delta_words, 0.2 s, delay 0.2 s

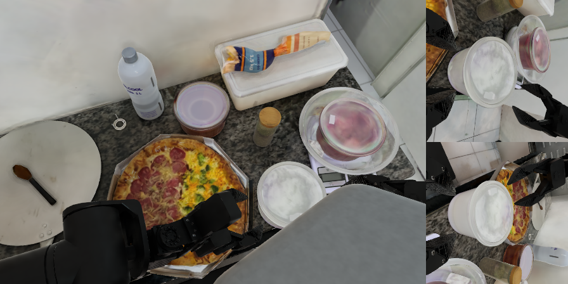R 287 646 148, -84 52 16, 18 -1 98, 61. L 86 645 127, 71 62 34, 43 0 -90, 60. Camera 754, 0 91 41, 100 0 0

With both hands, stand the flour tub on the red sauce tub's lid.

R left 5 down 7 away 1 tipaway 0 open 1 L down 8 near 1 tipaway 0 open 1
